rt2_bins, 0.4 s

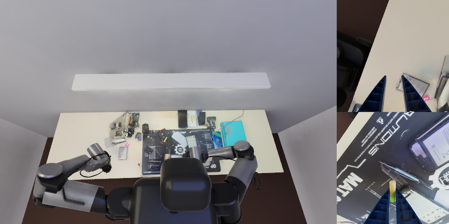R 248 -186 40, 12 -11 -99, 66 75 0, 9. L 197 417 126, -7 15 -99, 90 44 0, 26. Camera 61 28 1272, 42 -2 -91, -1 -100 2

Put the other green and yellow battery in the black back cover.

0 128 128 128 128 128 128 255 128 128 128 128 128 128 188
